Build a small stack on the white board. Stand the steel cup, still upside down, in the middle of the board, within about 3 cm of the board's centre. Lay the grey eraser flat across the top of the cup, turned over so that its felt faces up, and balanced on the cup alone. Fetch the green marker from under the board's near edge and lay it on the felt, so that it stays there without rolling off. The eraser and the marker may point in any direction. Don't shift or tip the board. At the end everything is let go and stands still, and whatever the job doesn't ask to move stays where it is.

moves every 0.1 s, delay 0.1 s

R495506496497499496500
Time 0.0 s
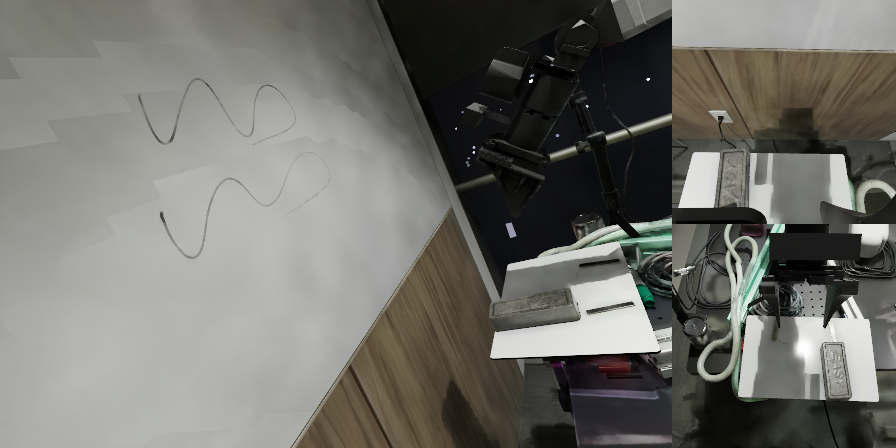C509 R561550394438569536554505584072

R490511493495499492500
R483522488490499486500
R479537480485498478500
R482548476482499472500
R486550475481500470500
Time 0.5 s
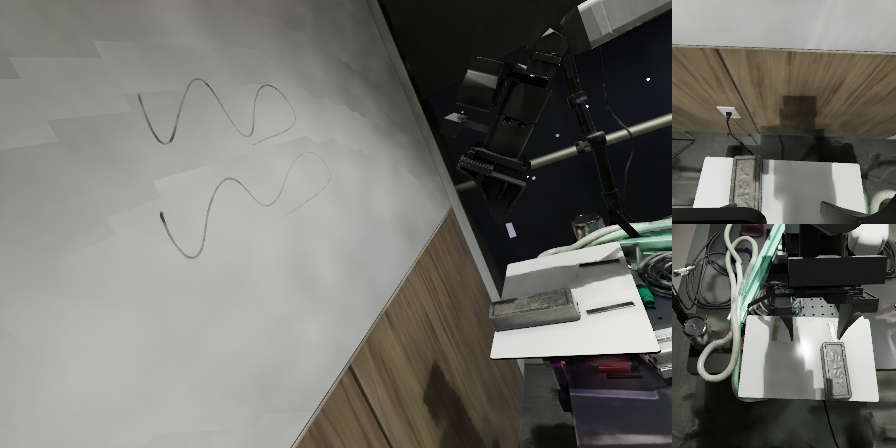C509 R552551392441575530551507586072

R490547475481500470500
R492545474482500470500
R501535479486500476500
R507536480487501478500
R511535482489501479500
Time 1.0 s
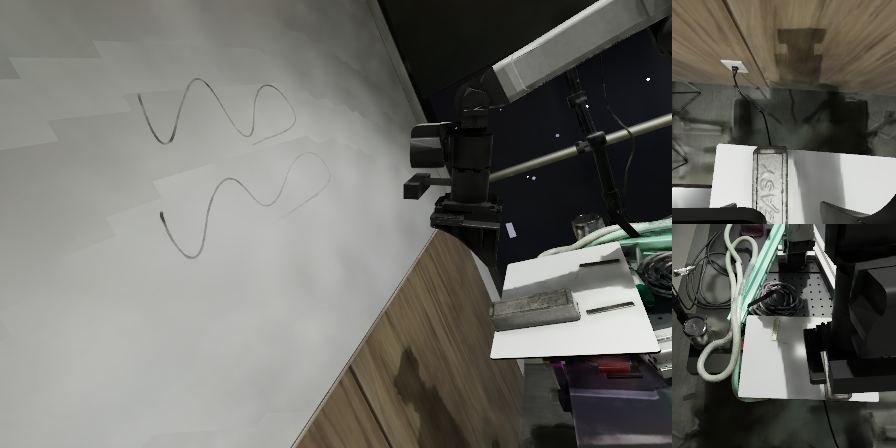C509 R542563387461591515551508586072

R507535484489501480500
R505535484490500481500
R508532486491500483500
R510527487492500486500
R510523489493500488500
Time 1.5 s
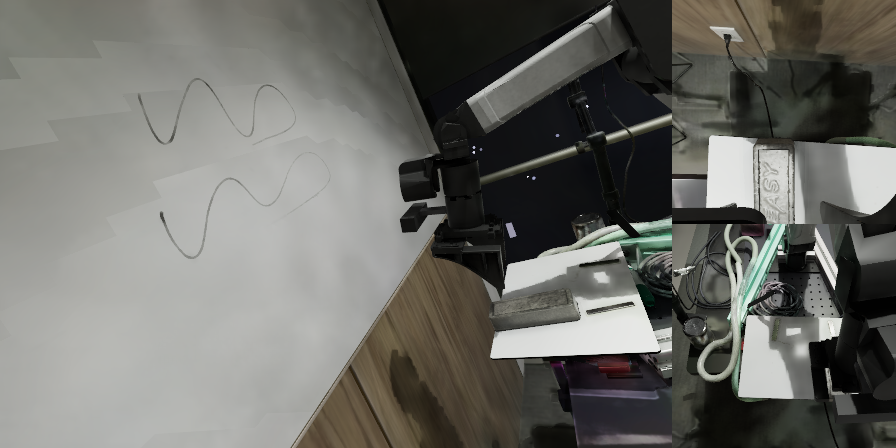C509 R541572385476597508553506585072

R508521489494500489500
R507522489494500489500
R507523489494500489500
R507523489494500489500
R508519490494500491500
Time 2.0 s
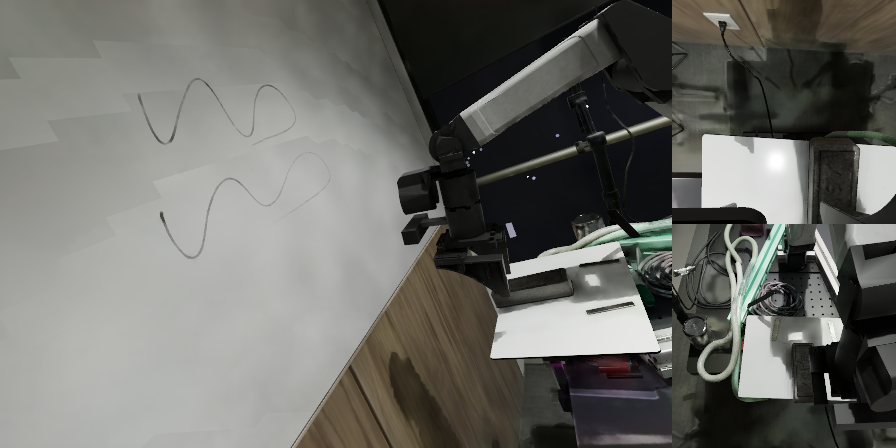C509 R542576384482598505553505585072

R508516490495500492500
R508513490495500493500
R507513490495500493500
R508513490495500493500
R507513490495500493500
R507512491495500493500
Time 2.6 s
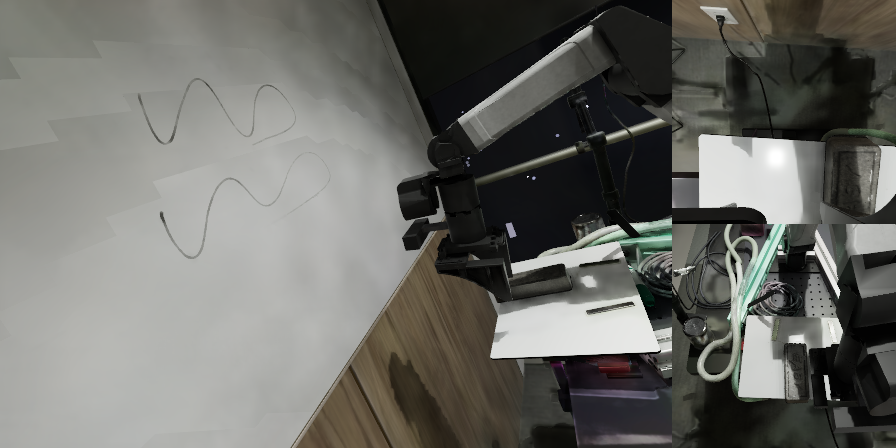C509 R542578384484599504553505584072

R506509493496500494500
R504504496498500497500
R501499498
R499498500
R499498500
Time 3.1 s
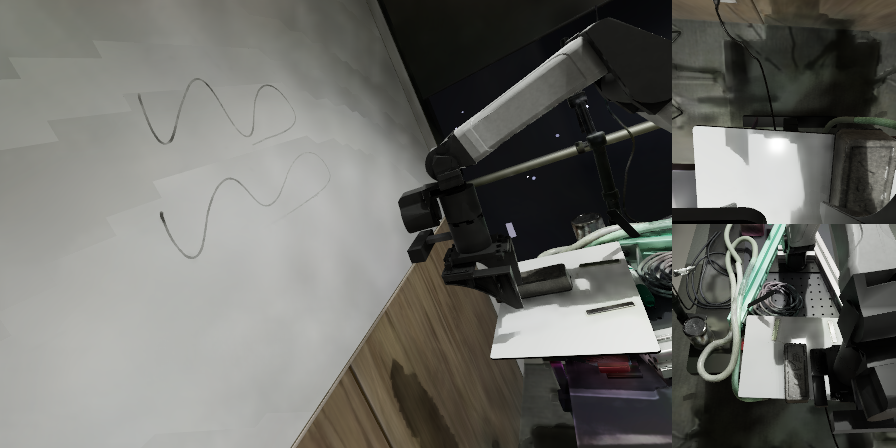C509 R544581382490600500554505584072

R499498501
R499498501
R499498501
R499498501
R499498501
R499498501
R499498501
R499498501
R499498501
R499498501
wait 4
R506498513
R512497524
R517497532501500500500
R520497536502501500500
R519497532
R516497524
R514498519
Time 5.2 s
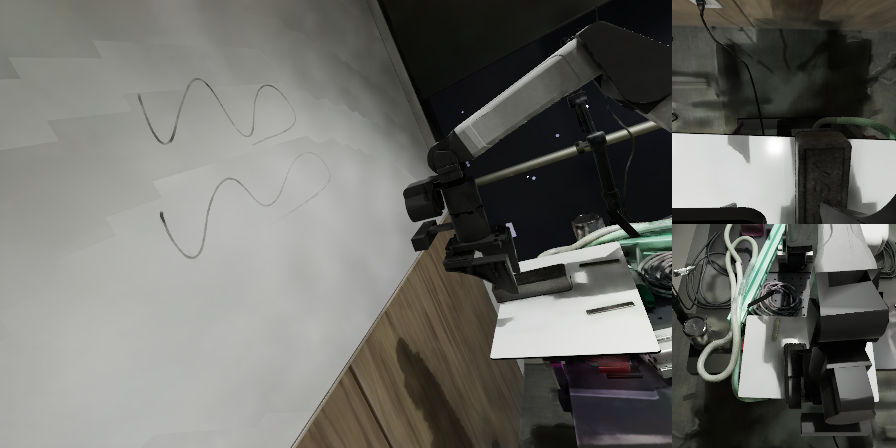C509 R549580392490599501556505583072

R512499514
R511499512
R510499511
R511499512
R511499512
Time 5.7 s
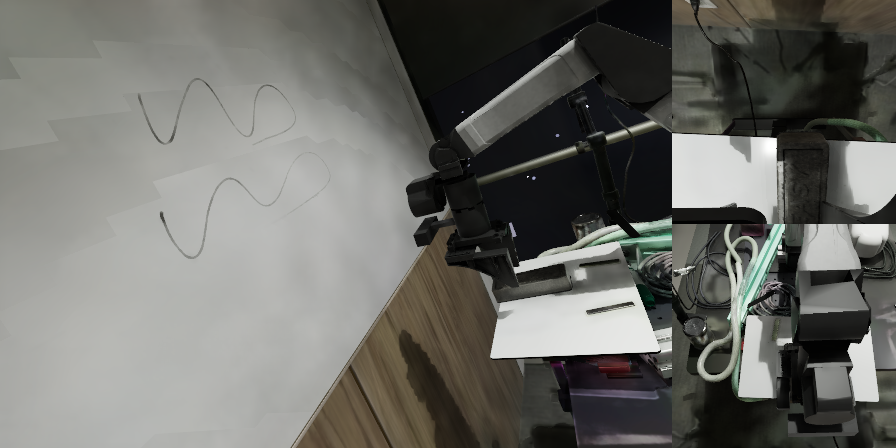C509 R551580396490599502555504583072

R511498513501500500500
R510498511
R508499508
R507499506
R506499505
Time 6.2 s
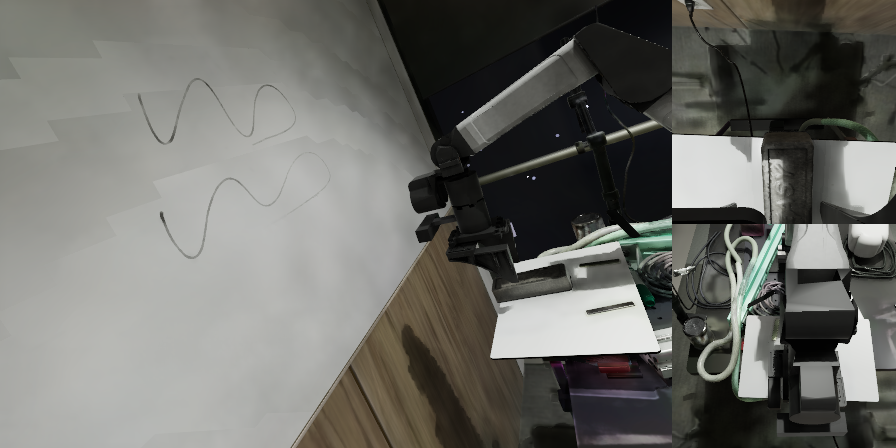C509 R553580398490599502556504583072

R506500505
R506500505
R506500504
R506500504
R504500502
R502501501
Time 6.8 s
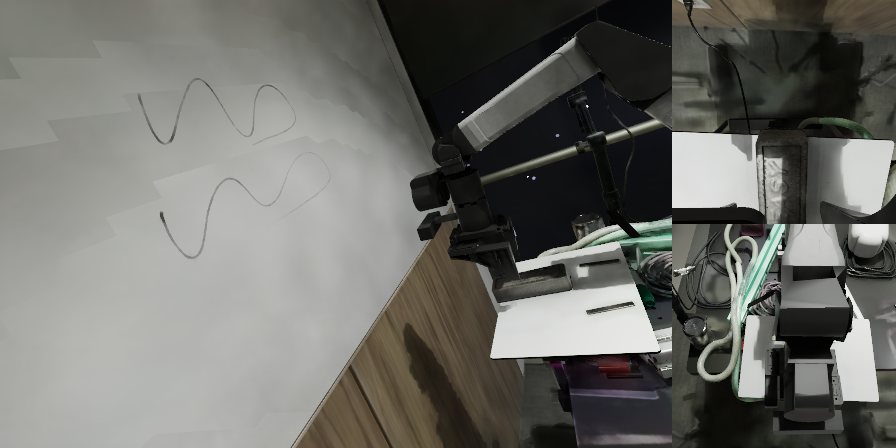C509 R554580399490599502555504583072

hold
hold
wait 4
R500508501499499497500
R501517501497499494500
R501524501496499492500
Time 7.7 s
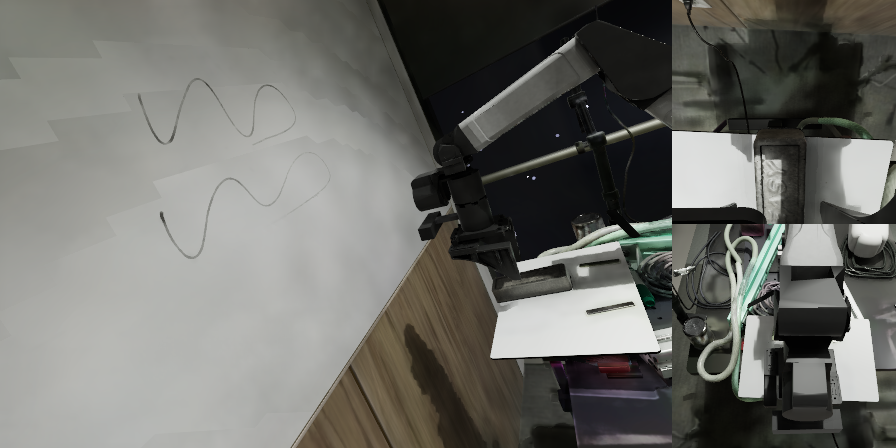C509 R554580399490599502555504584072

R501530501495499491500
R500533500494499490500
R500530500495499491500
R499522500496500493500
R499514501497500495500
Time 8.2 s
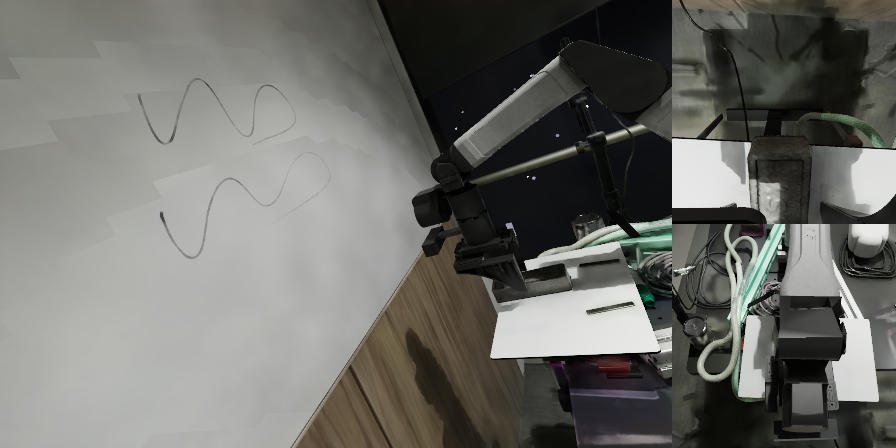C509 R555586399496600498554504584072

R498511501498500497500
R499510501498500497500
R499511500498500496500
R499511501498500496500
R500510500498500497500
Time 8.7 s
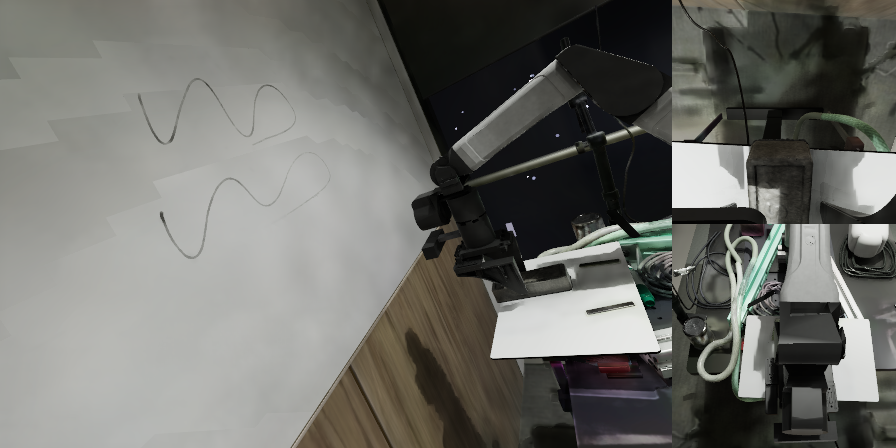C509 R554588400497600498554504584072

R502506499498500497500
R502502498499500498460
R502500499499500499460
R502500499500500499472
R501500499500500499486
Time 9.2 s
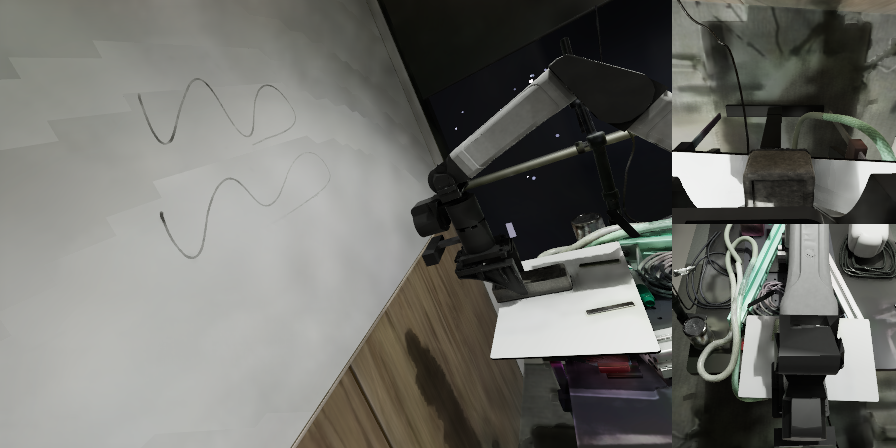C509 R554590400499600496554504584046

R501500499500500499486
R501500500500500499487
hold
R497488500503500505490
R494475501507501510490
R490468500511502516490
R484461500515504522490
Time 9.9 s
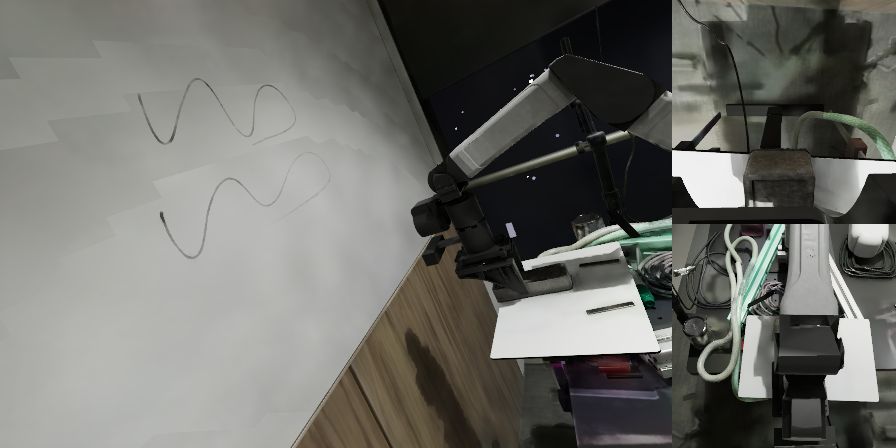C509 R554589399498600497554504584044

R480460498518506526490
R474465496520507528490
R474471493520507528490
R473472493520508528490
R474470496520509529490
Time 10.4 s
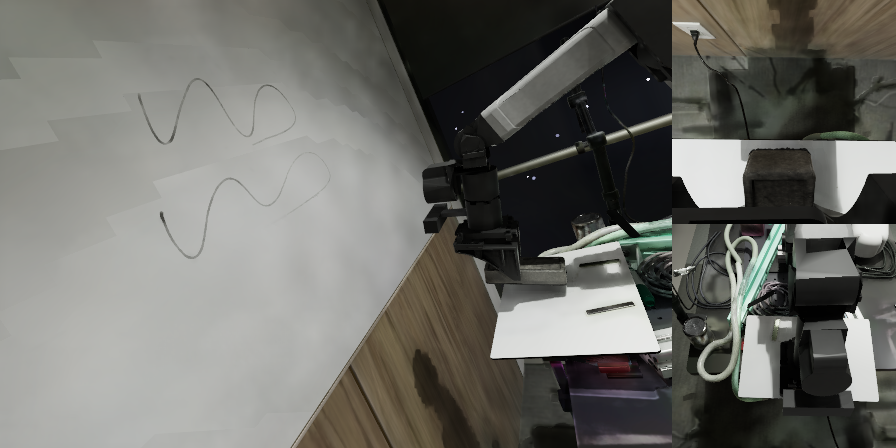C509 R552580396476596515557502582044

R474466498521510530490
R476463498521511530490
R478461497521511530490
R482461493520511531490
R486461490520510531490
